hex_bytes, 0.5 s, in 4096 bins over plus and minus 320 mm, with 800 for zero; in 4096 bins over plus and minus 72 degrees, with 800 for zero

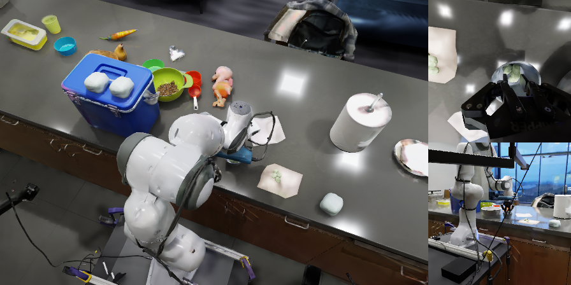R 87 1094 591, 0 100 0, -96 0 28, 33. Camera 1141, 0 86 52, 100 0 0

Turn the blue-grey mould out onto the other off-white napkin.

7DA7F26E28837C4910A0B
